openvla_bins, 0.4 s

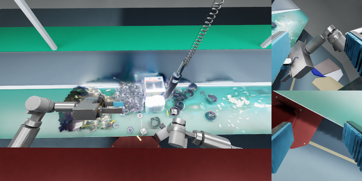R 172 277 726, 0 50 87, 88 -42 24, 55. L -66 70 500, 100 0 0, 0 27 -96, 58. Base. Head 0 60. Camera 834, 0 -50 -87

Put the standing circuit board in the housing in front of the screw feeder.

128 128 128 128 128 128 192 128 128 128 128 128 128 199 132 143 128 128 128
